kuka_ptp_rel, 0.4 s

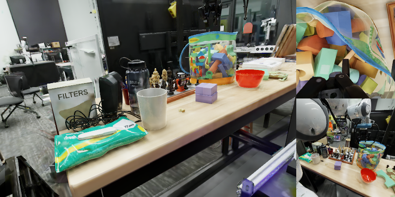R joints 2 8 -22 -83 -3 92 -9, 565 -216 343, -3 -11 -99, 18 98 -12, 53. Camera -64 609 271, 81 -49 -32, -54 -84 -8

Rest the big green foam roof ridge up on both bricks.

PTP_REL {A1 -3.32, A2 7.64, A3 -0.90, A4 7.83, A5 1.61, A6 -0.25, A7 1.63}
GRIP(53.9)
